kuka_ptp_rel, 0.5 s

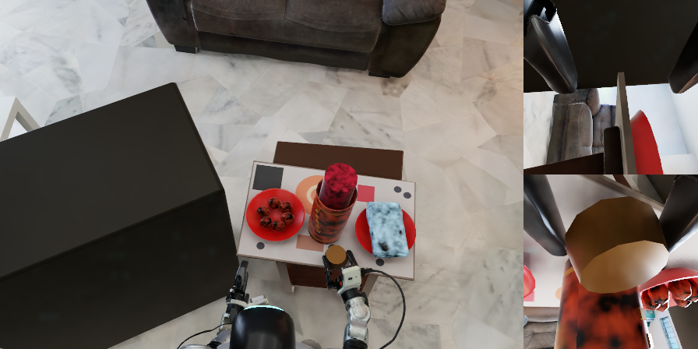R joints 4 -14 -8 11 17 -10 29, 321 -189 803, 95 28 -11, -27 96 4, 65. L joints -1 10 -37 28 69 20 39, 291 72 751, 99 -17 0, 0 0 100, 78. Camera -102 -10 2057, 48 3 -88, 3 -100 -1

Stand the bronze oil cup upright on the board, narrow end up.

R: PTP_REL {A1 -0.28, A2 -5.93, A3 3.62, A4 3.94, A5 -38.09, A6 -15.76, A7 -18.60}
R: GRIP(40.4)
